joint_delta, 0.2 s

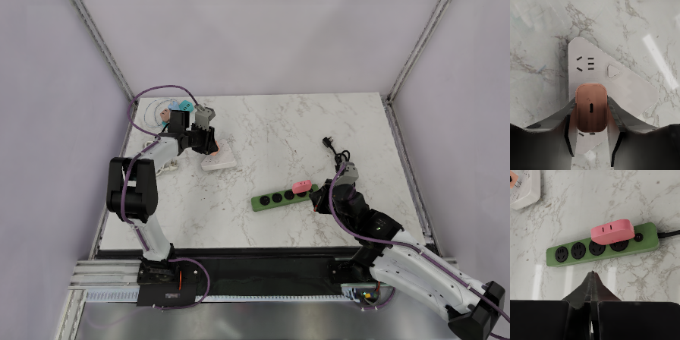R joints 43 36 29 -24 19 41, 203 -154 154, 81 33 -48, 11 -89 -44, 0. L joints -6 106 69 -12 27 12, 441 190 81, 54 -51 -67, -53 -82 19, 27. Camera -172 1 949, 50 3 -86, 0 -100 -3

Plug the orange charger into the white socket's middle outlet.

L498517502498500496473
